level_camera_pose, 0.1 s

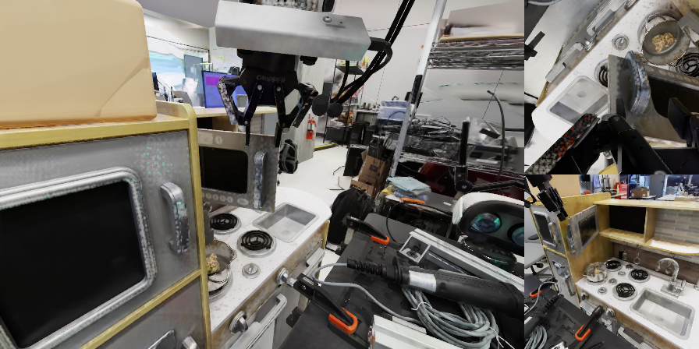R 4 72 351, -5 94 33, -100 -2 -8, 47. Camera 544, 2 36 93, 100 -5 0
R501518338495594533400498492047

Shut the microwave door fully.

R500523337499595531400500497047
